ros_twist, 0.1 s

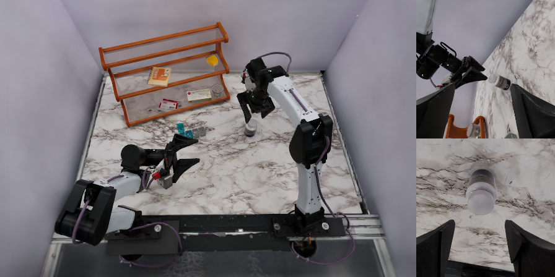R 409 -158 130, 20 7 -98, 34 -94 0, 68. L 206 77 220, -7 -99 8, -50 -3 -86, 75. Camera -155 47 962, 49 -2 -87, -1 -100 1

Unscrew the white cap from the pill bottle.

right_twist: {linear: {x: 0.003, y: 0.003, z: -0.052}, angular: {x: 0.00, y: 0.00, z: 0.00}}
right_gripper: {position: 0.068}
left_twist: {linear: {x: 0.000, y: 0.000, z: 0.000}, angular: {x: 0.00, y: 0.00, z: 0.00}}
left_gripper: {position: 0.076}
